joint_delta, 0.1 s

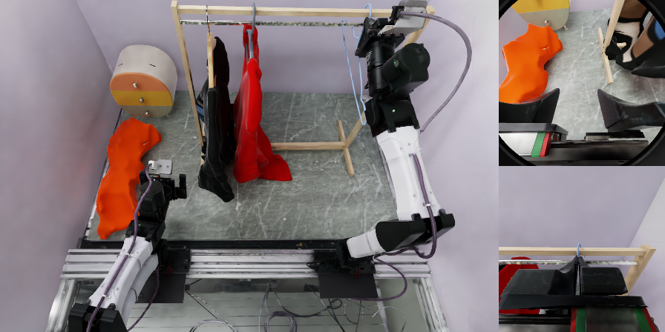R joints 10 84 102 3 9 -5, 440 -252 577, 93 2 37, 1 -100 2, 4. L joints -9 30 7 4 -10 3, 258 290 103, 95 1 -32, -2 -100 -9, 88. Camera -176 48 949, 50 -4 -86, 0 -100 4

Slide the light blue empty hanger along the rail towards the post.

R493484483497485513496
